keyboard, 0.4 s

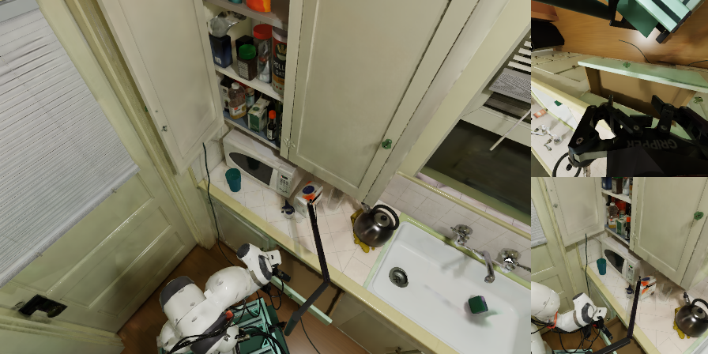R 84 1380 380, 51 85 -7, -70 46 55, 86. Camera 1372, 0 81 58, 100 0 0

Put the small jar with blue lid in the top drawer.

> a7 r57 w100 i7 q2 j8 z2
